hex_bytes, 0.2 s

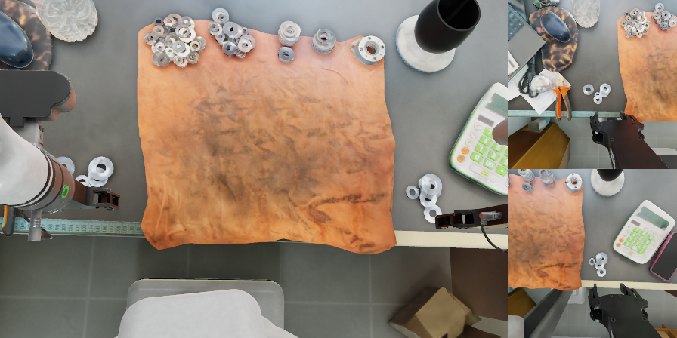R 378 626 57, -1 100 0, 100 1 2, 62. L -169 626 78, 0 100 0, 100 0 2, 62. Camera 698, 10 97 21, 99 -10 0

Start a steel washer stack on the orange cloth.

82C7D980C7EB7FD7357CD800800800800800800000
